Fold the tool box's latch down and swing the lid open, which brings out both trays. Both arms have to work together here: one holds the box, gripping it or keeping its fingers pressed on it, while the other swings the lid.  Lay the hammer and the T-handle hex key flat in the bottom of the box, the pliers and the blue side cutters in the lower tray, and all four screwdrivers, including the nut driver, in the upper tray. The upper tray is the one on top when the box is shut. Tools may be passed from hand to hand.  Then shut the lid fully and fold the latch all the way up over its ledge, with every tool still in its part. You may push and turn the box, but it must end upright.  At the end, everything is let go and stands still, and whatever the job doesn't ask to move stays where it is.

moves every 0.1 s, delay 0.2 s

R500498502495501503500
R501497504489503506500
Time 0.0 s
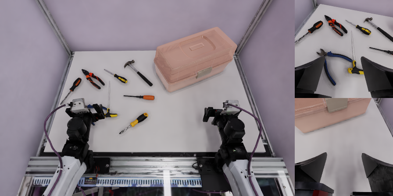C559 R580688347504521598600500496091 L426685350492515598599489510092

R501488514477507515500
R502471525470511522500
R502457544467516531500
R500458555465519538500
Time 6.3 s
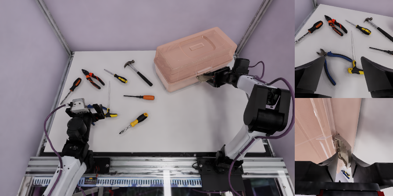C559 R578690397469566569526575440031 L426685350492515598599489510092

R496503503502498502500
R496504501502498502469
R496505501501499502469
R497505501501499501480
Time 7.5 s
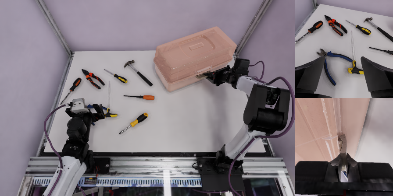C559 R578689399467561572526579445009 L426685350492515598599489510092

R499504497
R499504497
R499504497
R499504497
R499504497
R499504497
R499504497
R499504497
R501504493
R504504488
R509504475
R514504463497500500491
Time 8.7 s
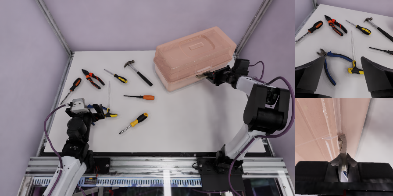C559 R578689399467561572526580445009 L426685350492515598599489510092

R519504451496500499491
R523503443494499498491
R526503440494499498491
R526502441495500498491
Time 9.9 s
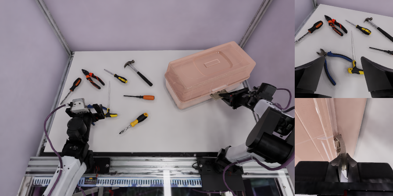C559 R594691364468560573524580444009 L426685350492515598599489510092

R505498441498501499492
R499498441498501499492
R488497447498502499492 L509500500498504501500
R480497452498503499492 L517500499495508502500
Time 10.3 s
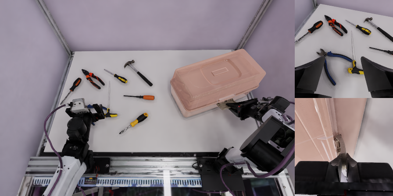C559 R599691349471561574521580443009 L426685350492515598599489510092

R473497461499503499492 L539499496490518505500
R469497467499503500492 L559495494485527508500
R474497476 L580487488484536513500
R479497482500501500492 L589486481484542517500
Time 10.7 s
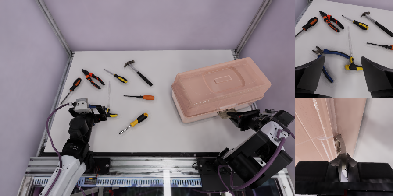C559 R595691338477562575516579440009 L435687349504524597600491498092

R486497488 L592486472486544519500
R490497491 L588485467490543520500
R492497493 L587482462494542518500
R494497494 L586479460497541517500
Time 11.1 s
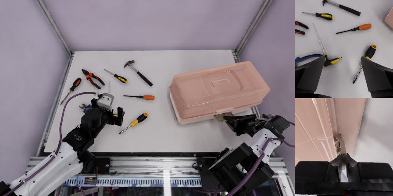C559 R591691335480562576514578439009 L465683342540542581589503454092

R496498491498497499522 L585476458500538514460
R498499487495497498522 L585474458502536512460
R500502480490497496540 L585471457504532508460
R510503478488497491522 L585471457504530506476
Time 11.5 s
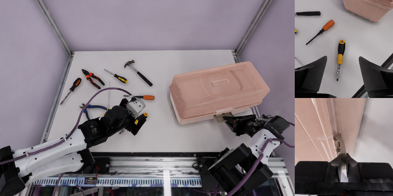C559 R590691333478563574512577438018 L489680331559553560565512425068

R516505479488497487515 L576474461504525503481
R518507480489496486500 L568477466504521502491
R517508482491496486500 L549482475503515500500
R517507485493496487500 L537484481503511500500
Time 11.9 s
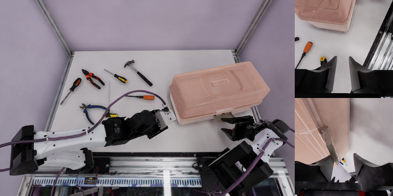C559 R588694327475572565510569428049 L517673317572557540537518409031

R516502491496496487500 L521487489502507499500
R515499495498496488500 L512488493502505499500
R514490499502497490500 L507489495501503499500
R514482501506497491500 L506490496501503499500
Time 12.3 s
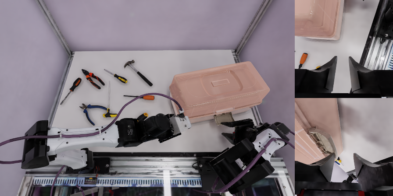C559 R588697324476576560512564424049 L525672313574557536530519407031

R513470505512498492500 L506490496501503499500
R512460508517497493500 L506490496501503498500
R509459510518497494500 L506491496501503498500
R507462509517496494500 L504495497
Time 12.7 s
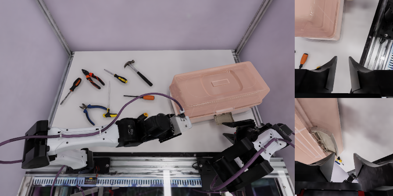C559 R589693323476574563510567426049 L525671313574557535529520407031

R506472507513496493500 L502497499
R506479505510496492500
R508484504508496491500
R509486504507497490500
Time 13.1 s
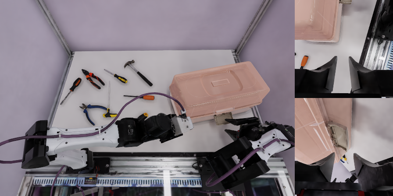C559 R589687325474567570508574433049 L526670312575556534528520406031

R510486504506497490500
R511487504506497490500
R510489503505498490500
R506494502503498494500
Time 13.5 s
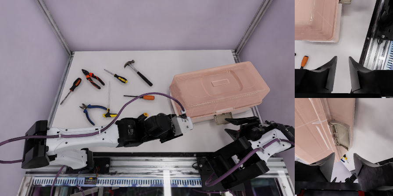C559 R590685325475565571511575435049 L526670312575556534527520406031

R502498500501499497500
hold
hold
hold
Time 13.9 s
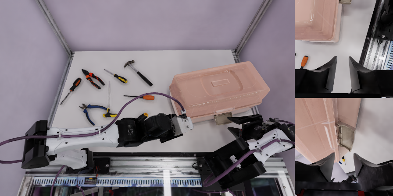C559 R591684326478565573517576438049 L526670312575556534527520406031

hold
R500500508502500501491
R499500515505499502491
R499500522507499503484
R499500526509498504490
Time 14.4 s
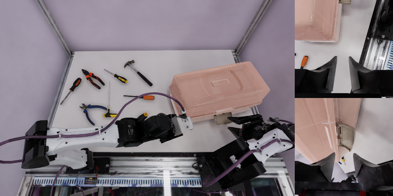C559 R592684326478564573517577438045 L526670312575556534527520406031

R499502527509499505483
R499504526509499506489
R498510521508500506492
R498514516508501505500
